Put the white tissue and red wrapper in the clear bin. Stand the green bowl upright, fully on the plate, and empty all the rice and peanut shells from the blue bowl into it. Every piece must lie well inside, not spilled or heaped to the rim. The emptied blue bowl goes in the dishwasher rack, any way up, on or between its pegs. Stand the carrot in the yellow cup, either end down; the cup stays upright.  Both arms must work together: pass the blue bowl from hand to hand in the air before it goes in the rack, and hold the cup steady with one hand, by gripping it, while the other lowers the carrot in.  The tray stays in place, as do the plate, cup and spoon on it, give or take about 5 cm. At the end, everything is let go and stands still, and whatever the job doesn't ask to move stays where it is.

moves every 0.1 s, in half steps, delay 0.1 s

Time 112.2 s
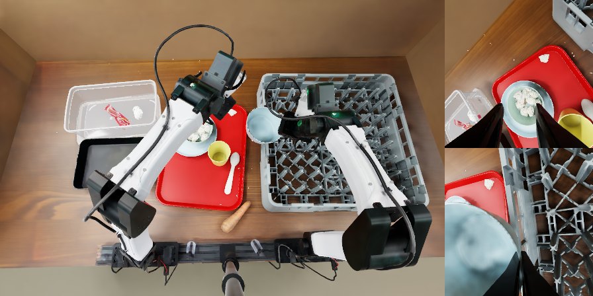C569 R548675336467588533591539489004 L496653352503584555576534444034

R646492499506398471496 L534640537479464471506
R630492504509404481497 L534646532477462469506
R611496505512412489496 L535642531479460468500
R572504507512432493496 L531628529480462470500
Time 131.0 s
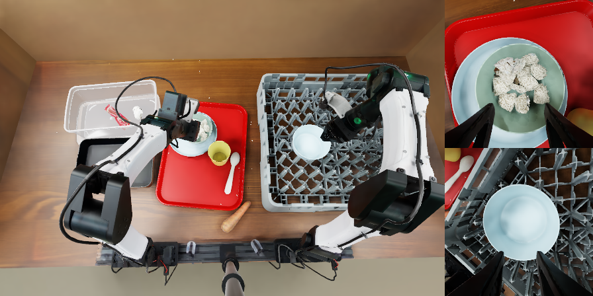C569 R573666324469595500571523567036 L473691344526586543593489465054

R382522400493410480500 L520464399554558445514
R384524399496408478500 L525464392560566451519
R387524400499410478500 L528464390567570456513
R388524401499412478506 L530466399564566465515
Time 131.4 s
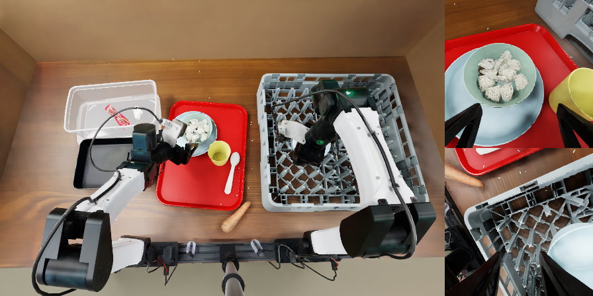C569 R551668307482597484531520593040 L472688330557557558578483440080

R388524406502414479506 L530470406557560473509
R388526409503414478505 L527474425543550481507
R388526409506418478500 L523484441528540487500
R389528410509420478500 L519492461514526492500
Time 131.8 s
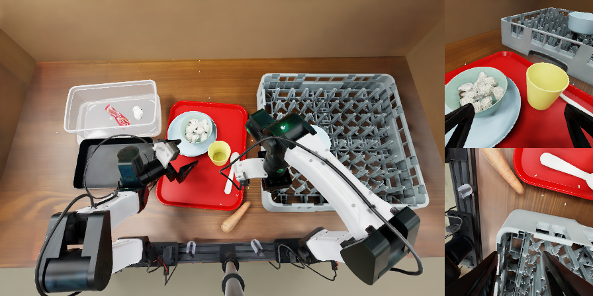C569 R529671289502598481480518596047 L473684319578530555559496419093

R388532411511422477500 L514490475508516494500
R398550426511432477505 L509494486503510498500
R402558441513440483505 L506494491502506499500
R428570463511460487500 L504496495
